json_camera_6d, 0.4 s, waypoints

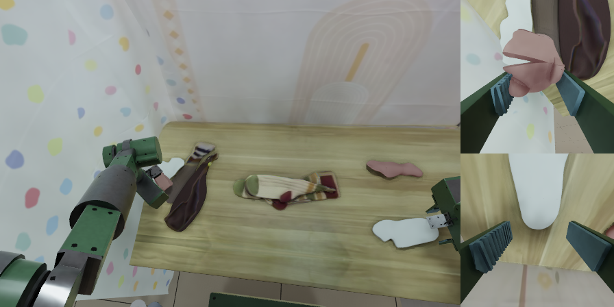R 522 181 683, 24 42 88, -9 -89 45, 71. L -224 99 779, -2 31 95, 72 67 -21, 48. Camera 817, -12 -44 -89
{"right": {"position": [0.522, 0.181, 0.683], "rotation": [-0.967, 0.188, 0.171, -0.094, -0.890, 0.447], "gripper": 0.071}, "left": {"position": [-0.224, 0.099, 0.779], "rotation": [0.698, -0.676, 0.237, 0.716, 0.667, -0.208], "gripper": 0.048}}

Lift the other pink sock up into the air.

{"right": {"position": [0.521, 0.180, 0.683], "rotation": [-0.967, 0.188, 0.172, -0.094, -0.890, 0.447], "gripper": 0.070}, "left": {"position": [-0.223, 0.093, 0.771], "rotation": [0.693, -0.679, 0.240, 0.720, 0.664, -0.201], "gripper": 0.047}}
